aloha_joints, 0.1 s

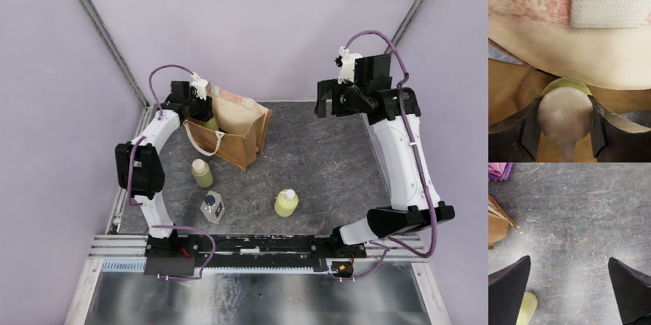R joints 8 88 110 -62 0 0, 374 -246 355, 76 13 -64, 17 -99 0, 86. L joints -7 113 95 -21 16 12, 530 199 168, 70 -38 -60, -46 -89 3, 48. Camera -114 19 864, 49 2 -87, 0 -100 -2
[-0.122, 1.967, 1.650, -0.363, 0.284, 0.212, 0.56, 0.148, 1.527, 1.924, -1.087, -0.005, -0.001, 1.00]

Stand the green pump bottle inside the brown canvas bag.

[-0.138, 1.945, 1.613, -0.386, 0.258, 0.230, 0.04, 0.148, 1.527, 1.924, -1.087, -0.005, -0.001, 1.00]
